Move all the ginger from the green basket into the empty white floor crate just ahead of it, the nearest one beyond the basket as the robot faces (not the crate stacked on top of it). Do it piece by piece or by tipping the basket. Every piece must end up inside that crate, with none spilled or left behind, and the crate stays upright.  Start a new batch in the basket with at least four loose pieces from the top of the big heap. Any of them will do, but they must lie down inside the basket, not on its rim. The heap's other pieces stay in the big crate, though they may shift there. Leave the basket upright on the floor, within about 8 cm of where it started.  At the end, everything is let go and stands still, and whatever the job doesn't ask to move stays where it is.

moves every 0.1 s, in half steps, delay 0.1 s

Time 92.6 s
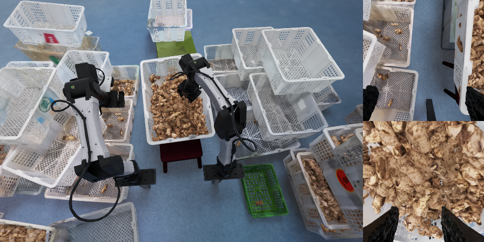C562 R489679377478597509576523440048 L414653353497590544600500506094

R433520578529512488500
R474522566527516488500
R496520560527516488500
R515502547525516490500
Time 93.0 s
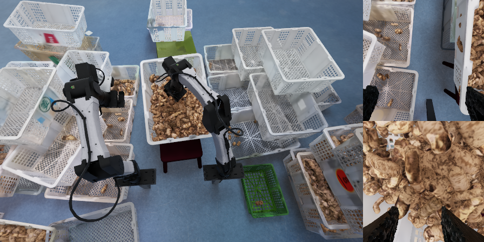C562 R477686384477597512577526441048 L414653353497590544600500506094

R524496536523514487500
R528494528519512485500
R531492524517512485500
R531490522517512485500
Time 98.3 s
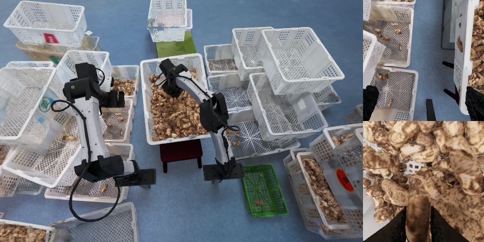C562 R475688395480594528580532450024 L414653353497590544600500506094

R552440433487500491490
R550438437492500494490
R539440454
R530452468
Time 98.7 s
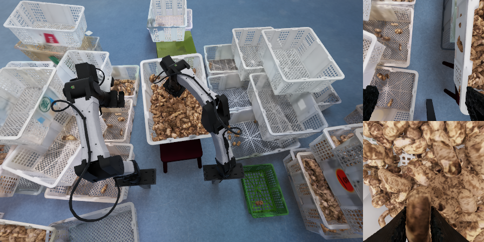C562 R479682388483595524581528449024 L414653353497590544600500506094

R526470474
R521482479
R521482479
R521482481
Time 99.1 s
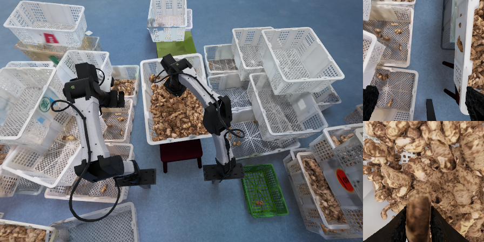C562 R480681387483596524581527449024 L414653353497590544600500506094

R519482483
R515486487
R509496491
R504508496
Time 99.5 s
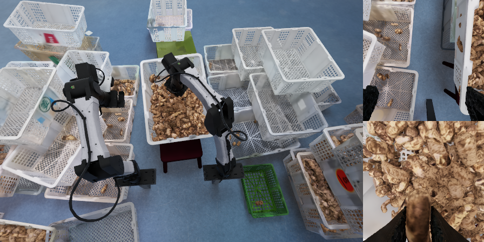C562 R481677385482595524581528449024 L414653353497590544600500506094

R502512500
R502508502
R500506504
R500506504
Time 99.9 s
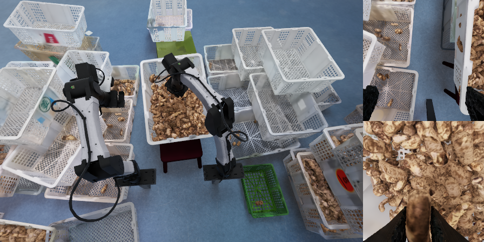C562 R481678385483596523582527449024 L414653353497590544600500506094

R500506504
R500506504
R500506504
R500506504
R500504504
R500506502
R500506502
R500506502
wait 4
R520498493496504500490
R539494486496504500490
R580486467492508500490
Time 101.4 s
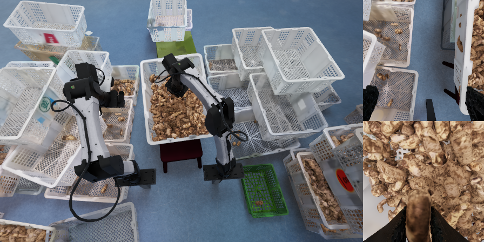C562 R485682384486597520581523446024 L414653353497590544600500506094

R609464451492510501490
R636440432496512506490
R647434417497512510490
R650454403494510508490
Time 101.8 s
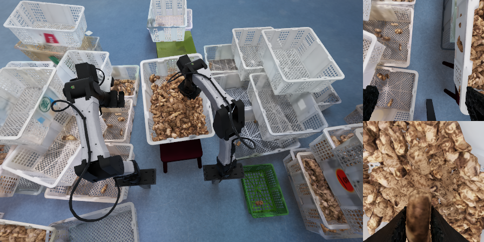C562 R506678378490598519576520438024 L414653353497590544600500506094

R647476399490510507490
R638502400488510507490
R634518400488510507490
R626536402490510505490
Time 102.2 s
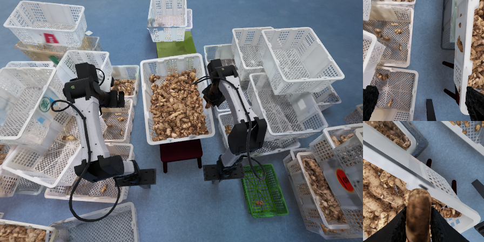C562 R534679364492599513567515428024 L414653353497590544600500506094

R620546407492510505490
R612560411494508506490
R609568423498508504490
R602578432504508502490
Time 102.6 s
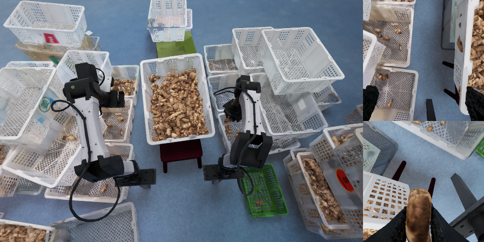C562 R556691346493600502556506417024 L414653353497590544600500506094

R602584440508508500490
R600588444510508497490
R604592446512508493490
R604596444513506489490
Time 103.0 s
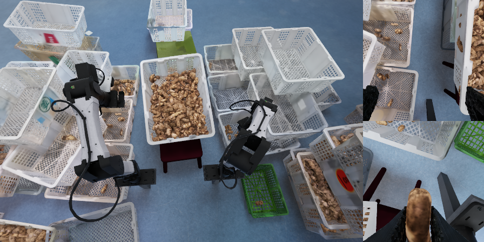C562 R574709329490599499543504410024 L414653353497590544600500506094

R608600439511506485490
R608606433507506482490
R609608427505506480490
R609608421505506476490
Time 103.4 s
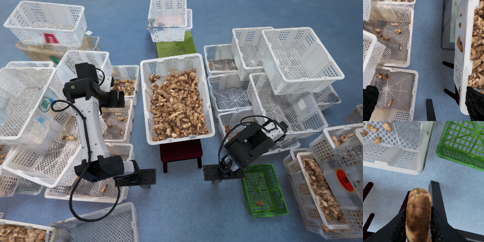C562 R586728314490600500531503405024 L414653353497590544600500506094

R610608413504508472490
R608606407502508468490
R608606401500506466490
R605606394498506462490
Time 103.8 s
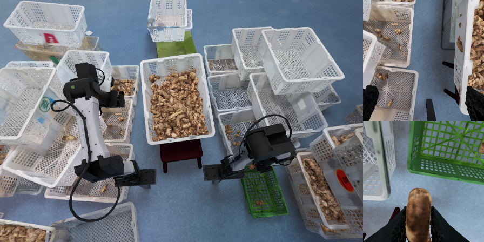C562 R596747296495600500520501402024 L414653353497590544600500506094

R603606386498508460490
R596606382497506458490
R596606380493506455490
R590622409493500459490
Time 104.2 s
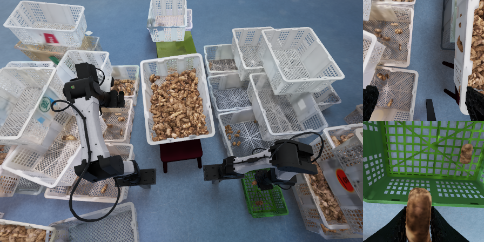C562 R600765280501600500510499400024 L414653353497590544600500506094

R592636436492496461490
R587628461494492464490
R580612475496492468490
R571576482496496470490
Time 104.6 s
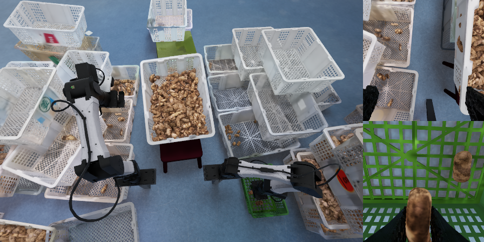C562 R603790273507600497510496401024 L414653353497590544600500506094

R567554486498496474490
R555528493499498478490
R544514497501498484490
R536504498503498486516
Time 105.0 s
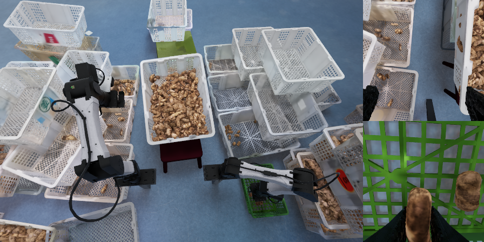C562 R607796271513599495511494401025 L414653353497590544600500506094

R532502500503498488516
R528502502503498490514
R524502503503498490500
R524502503505498490500
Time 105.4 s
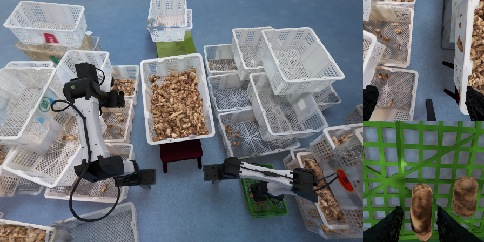C562 R608796271514599495511493401039 L414653353497590544600500506094

R522502503505498490500
R520500503504500492500
R516500503504500494500
R510500505
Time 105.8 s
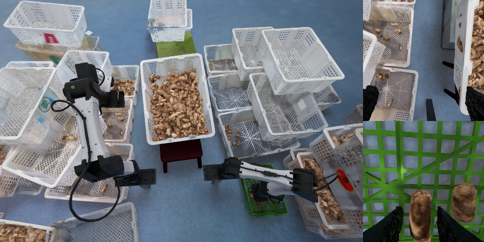C562 R610796271517599496511494401039 L414653353497590544600500506094

R504500502
hold
hold
hold
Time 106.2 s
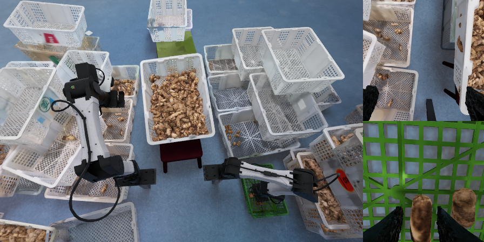C562 R611796271518598497511495401039 L414653353497590544600500506094

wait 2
R496478502
R494456502
R490408503
R492364501
R491332517500496502506
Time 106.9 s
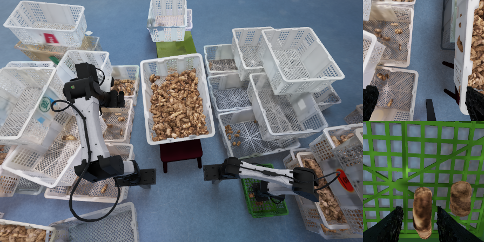C562 R610783271520598496511494401040 L414653353497590544600500506094

R482326537502492506506
R455348583505482520508
R434372624506472530505
R411390645508470539500
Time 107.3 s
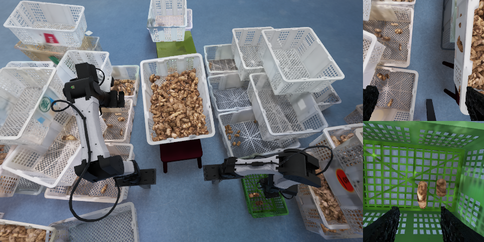C562 R613757284522598500524494403048 L414653353497590544600500506094

R391396639505472542500
R380392625502476540500
R377390617500476538500
R377386609500476536500
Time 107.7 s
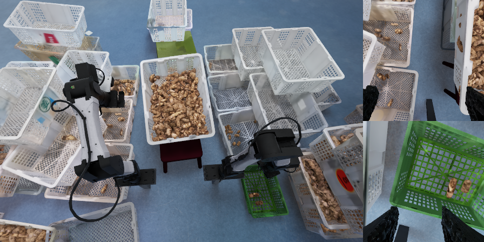C562 R604742305512599506543500410048 L414653353497590544600500506094

R383380603498478532500
R382374597498478526500
R376372590499478524500
R369372580499478522500
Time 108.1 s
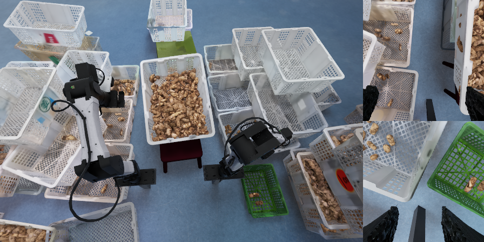C562 R591723326504599510560505420048 L414653353497590544600500506094

R369372572499478520500
R366372564499478518500
R364372558499478516500
R363376552499478514500
